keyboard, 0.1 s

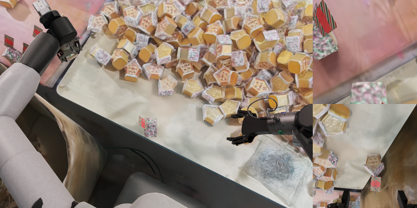R 233 891 224, -57 81 16, -26 0 -96, 65. L -313 1003 527, -12 98 17, 82 0 57, 44. Camera 1101, 0 95 32, 100 0 0

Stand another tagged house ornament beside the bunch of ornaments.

L> a5 f5 w3 q4 x44
